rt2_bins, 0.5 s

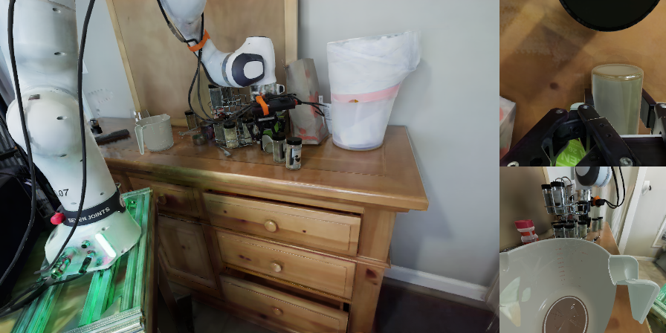R 517 176 20, 0 0 -100, -99 16 0, 44. Camera 230 -576 364, 24 85 -46, 94 -32 -11

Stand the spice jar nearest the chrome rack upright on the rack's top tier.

0 100 111 142 129 128 180 244
